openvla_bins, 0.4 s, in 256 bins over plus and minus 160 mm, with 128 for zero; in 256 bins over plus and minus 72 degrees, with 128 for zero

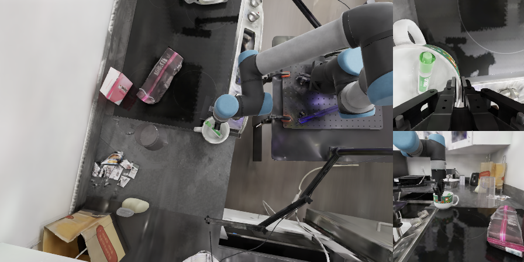R 99 -58 1117, 0 9 100, 27 -96 8, 6. Camera 1186, 0 -9 -100

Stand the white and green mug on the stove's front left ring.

123 122 119 128 128 120 0
